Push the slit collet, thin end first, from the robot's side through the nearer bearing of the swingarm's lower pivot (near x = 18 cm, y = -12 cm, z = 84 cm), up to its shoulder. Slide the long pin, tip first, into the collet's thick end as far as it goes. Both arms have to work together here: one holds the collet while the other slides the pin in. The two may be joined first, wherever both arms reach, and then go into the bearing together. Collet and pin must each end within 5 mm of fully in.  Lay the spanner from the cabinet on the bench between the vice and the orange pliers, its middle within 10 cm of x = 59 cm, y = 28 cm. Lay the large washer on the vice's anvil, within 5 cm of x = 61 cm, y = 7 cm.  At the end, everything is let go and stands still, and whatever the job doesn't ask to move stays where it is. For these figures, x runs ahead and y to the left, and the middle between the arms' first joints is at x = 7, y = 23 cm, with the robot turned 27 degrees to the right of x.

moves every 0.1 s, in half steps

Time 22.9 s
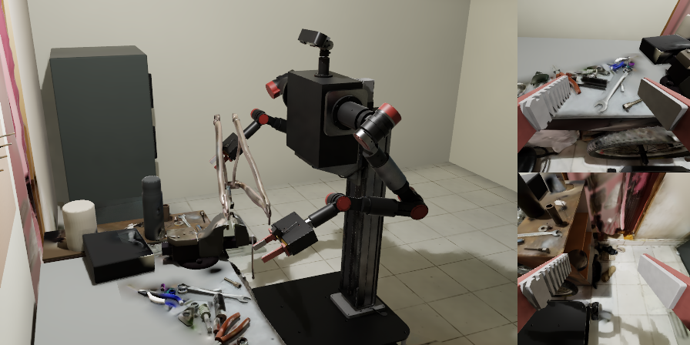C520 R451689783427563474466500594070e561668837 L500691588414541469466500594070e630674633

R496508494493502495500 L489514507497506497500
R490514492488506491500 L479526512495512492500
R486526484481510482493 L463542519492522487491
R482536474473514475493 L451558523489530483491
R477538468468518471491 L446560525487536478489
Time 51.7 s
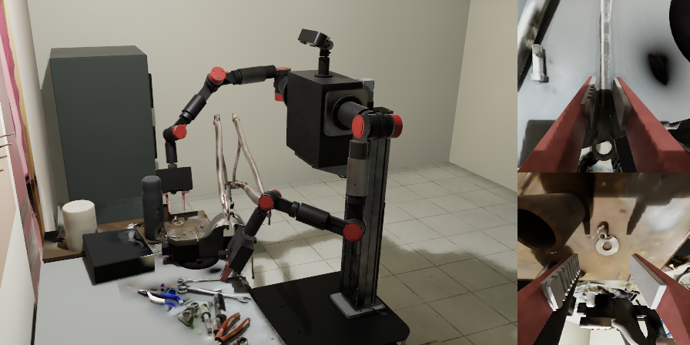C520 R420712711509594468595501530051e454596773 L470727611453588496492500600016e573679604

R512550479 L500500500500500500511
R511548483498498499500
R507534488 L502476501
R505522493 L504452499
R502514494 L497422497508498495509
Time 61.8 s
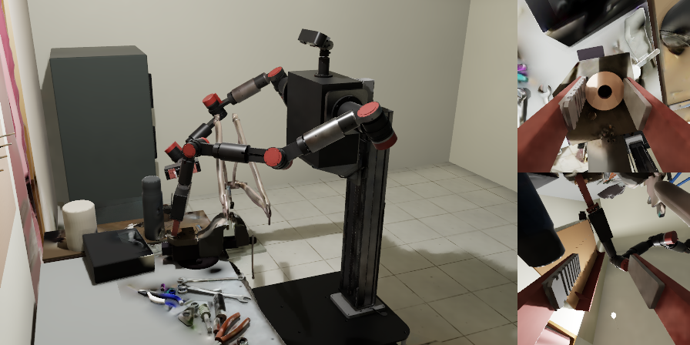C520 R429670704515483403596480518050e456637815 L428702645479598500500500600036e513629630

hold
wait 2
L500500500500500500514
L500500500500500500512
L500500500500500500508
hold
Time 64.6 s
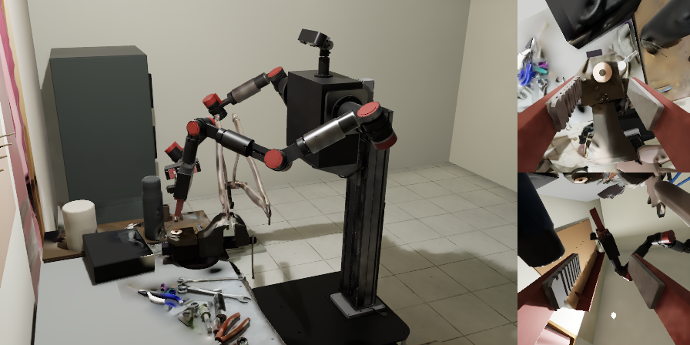C520 R429670704515483403596480518050e456637815 L432684646478598500500500600047e513629626

hold
hold
hold
hold
hold
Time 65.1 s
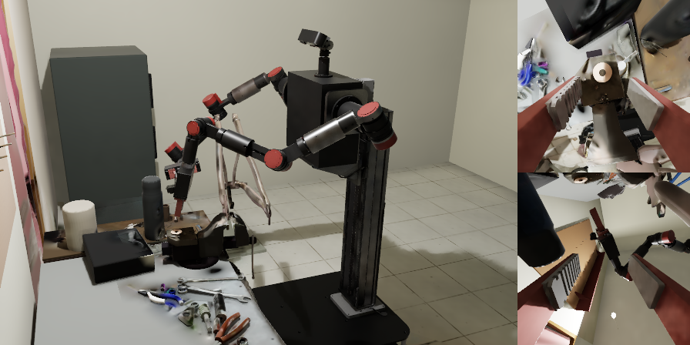C520 R429670704515483403596480518050e456637815 L432684646478598500500500600047e513629626

done
